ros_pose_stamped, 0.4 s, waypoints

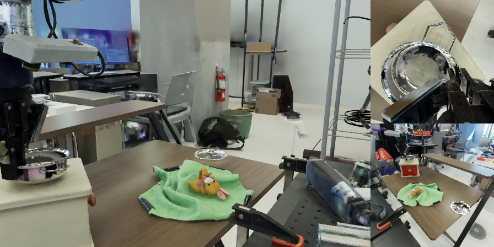R 601 341 146, -2 2 -100, -37 93 3, 9. Camera 161 548 315, 56 -79 -24, -82 -58 0
pose: {position: {x: 0.6011, y: 0.3415, z: 0.1463}, orientation: {x: 0.187, y: -0.982, z: -0.012, w: 0.010}}
gripper: {position: 0.0089}

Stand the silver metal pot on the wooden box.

pose: {position: {x: 0.6064, y: 0.3409, z: 0.1368}, orientation: {x: 0.187, y: -0.982, z: 0.001, w: 0.000}}
gripper: {position: 0.0000}
